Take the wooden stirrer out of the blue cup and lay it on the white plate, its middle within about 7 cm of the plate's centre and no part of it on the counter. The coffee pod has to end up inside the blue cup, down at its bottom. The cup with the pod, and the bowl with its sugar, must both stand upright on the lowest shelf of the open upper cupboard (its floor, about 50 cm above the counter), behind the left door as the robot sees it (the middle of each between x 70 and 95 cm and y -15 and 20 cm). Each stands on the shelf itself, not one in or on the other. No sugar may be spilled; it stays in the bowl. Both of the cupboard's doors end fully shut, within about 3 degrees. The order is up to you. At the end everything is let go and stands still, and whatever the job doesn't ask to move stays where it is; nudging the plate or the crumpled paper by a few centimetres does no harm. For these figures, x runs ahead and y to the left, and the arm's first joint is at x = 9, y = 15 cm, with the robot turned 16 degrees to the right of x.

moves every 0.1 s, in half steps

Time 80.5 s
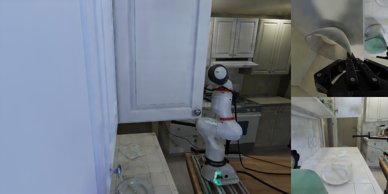C515 R453558443459565436591536479005e599529484

R488500507
R489500509
R489500509
R488500507
R492500505
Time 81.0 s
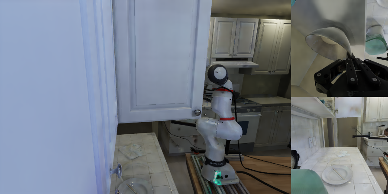C515 R452558444459566437590538480005e599529483

R495500503
hold
hold
hold
hold
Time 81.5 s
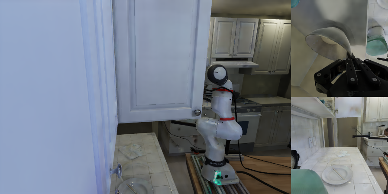C515 R452558444458566437590538480005e598529482

R502498499498500501522
R502498499498500501522
R502498499498500501520
R502502499500500500511
hold
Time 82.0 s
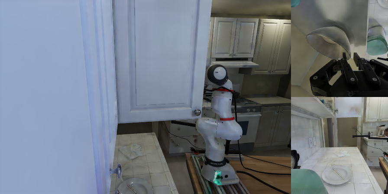C515 R452558444458566437590538480027e598529482

hold
hold
hold
hold
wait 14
R509480515
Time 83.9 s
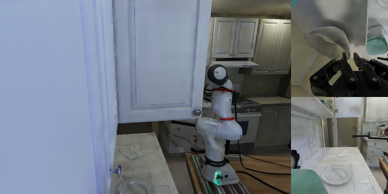C515 R452558444458565437590538480027e599529483

R518458529
R555436532
R593420532
R615430518
R625448505496500493500
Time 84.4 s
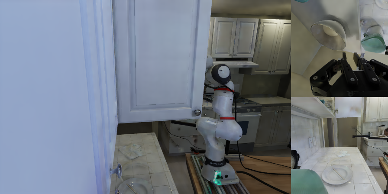C515 R461546448456565438589541480027e607530490

R623470497496498493500
R594492496497498492500
R591498495502502496500
R591498498509504499500
R598492498514508503500
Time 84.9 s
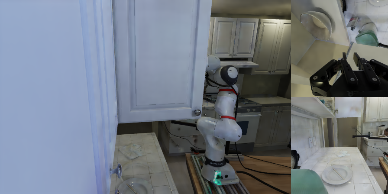C515 R478541446455565438588543481027e622533497

R577494499511508503500
R577490502510510505495
R576492505511510507495
R583488505514512508500
R567494505510512505500
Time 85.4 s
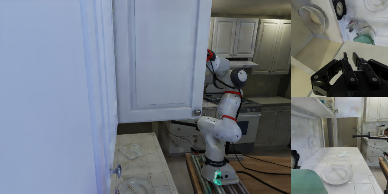C515 R493536445449567445585550483022e636538499

R570492506511512507500
R574492508511512507500
R580490507514512508500
R564494508510512505500
R569494509513512506494
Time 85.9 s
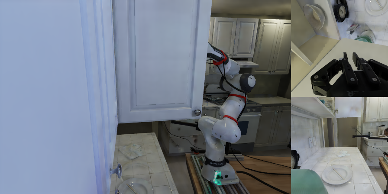C515 R507531443441566452579559484021e649544499

R573494511513512506494
R584492509516514507495
R567498510513512502500
R573496511513512502500
R574496513513512502500
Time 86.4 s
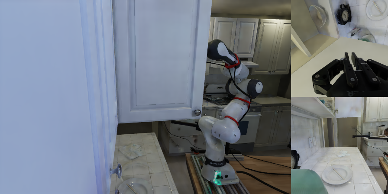C515 R521526442434564460573567487015e659551498

R583492512515514505500
R567496513513512502500
R569494513513514502495
R572494514514514503495
R580490511515514505500
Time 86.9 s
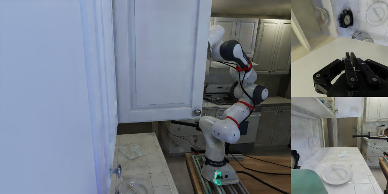C515 R535521442428561468567574490010e668559496

R564494512511512503500
R567492513511514503500
R571492515513514502500
R578488513514516503500
R564488512511514503500
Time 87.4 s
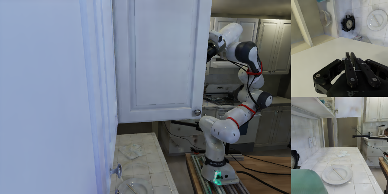C515 R549518441422558476561579494010e674566494

R568482512511514503494
R572478514514514503494
R580474511514516503500
R564478512510514501500
R565476507511514503500
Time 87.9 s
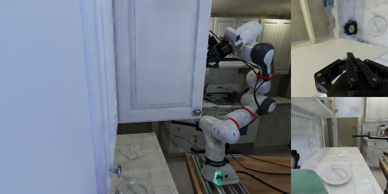C515 R563514440417553484554584499004e679573492

R568476500512516504500
R576472493516516507490
R559478496512516504496
R549482477507514500497
R537486458502512496500
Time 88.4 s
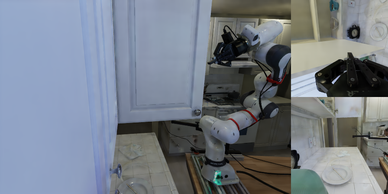C515 R575510436412547492547588505000e682577489

R529488444500510493500
R518490427499508491500
R507492413497506488500
R498494409496504486500
R473496411495504484500
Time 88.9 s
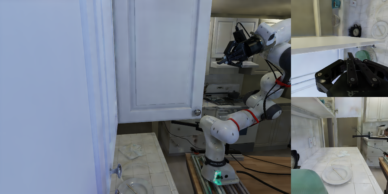C515 R580509423411545495544589506000e683575483

R450494416493504485500
R444492429494504487500
R427488447493502488500
R420488462491500489500
R422488473491500489500
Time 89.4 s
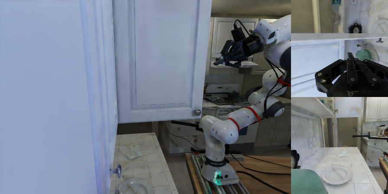C515 R570509414412547497546588506000e680568477

R435490482492500491500
R442492489492500491500
R448492492491502494500
R453492496491502494500
R454494498491502494500
